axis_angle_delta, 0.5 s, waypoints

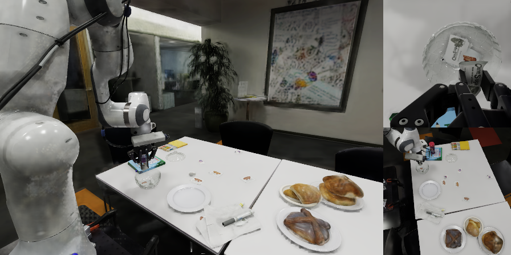R 428 190 102, 0 0 -100, -89 45 1, 26. Camera -99 -463 534, 78 55 -29, 57 -82 -3

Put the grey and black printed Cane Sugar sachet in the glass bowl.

position: 0.4 -1.2 -5.2; rotation: -0.28 -0.15 0.95 0.4; gripper: 0.0
